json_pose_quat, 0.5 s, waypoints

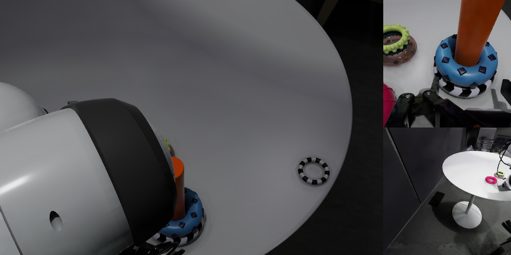R 449 -102 35, 22 -79 -57, -96 -27 0, 88. Camera 11 -14 950, 55 -19 -81, -33 -94 0
{"arm": {"position": [0.449, -0.102, 0.035], "rotation": [0.279, 0.708, -0.534, 0.369], "gripper": 0.088}}

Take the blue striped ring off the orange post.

{"arm": {"position": [0.459, -0.125, 0.031], "rotation": [0.277, 0.712, -0.530, 0.368]}}
